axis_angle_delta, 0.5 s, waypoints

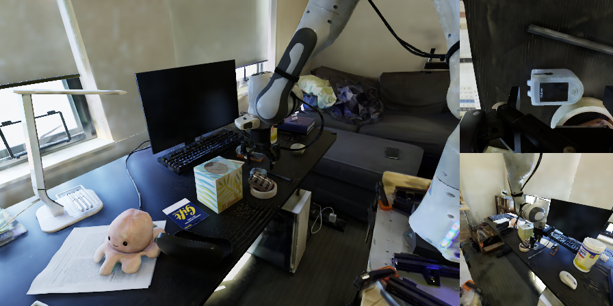R 532 -123 49, 0 1 -100, -100 -9 0, 88. Camera 172 612 519, 50 -74 -44, -84 -54 -5

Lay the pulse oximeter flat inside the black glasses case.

position: 0.3 0.1 -3.1; rotation: -0.44 0.09 0.89 1.1; gripper: 8.8
